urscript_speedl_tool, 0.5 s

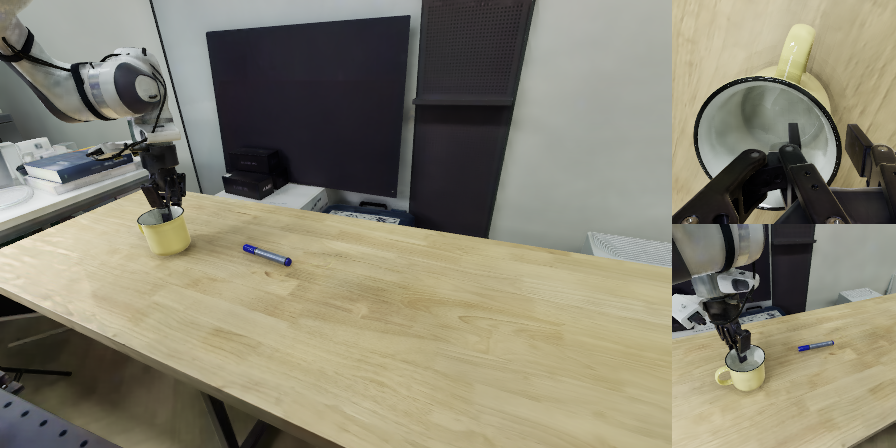R -406 328 686, 0 99 -17, 6 17 98, 39. Camera 393, -3 48 88, 100 6 0

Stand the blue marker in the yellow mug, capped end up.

speedl(in_tool([-0.032, -0.011, -0.117, -0.01, 0.05, -0.57]), a=5)
rq_move(133)
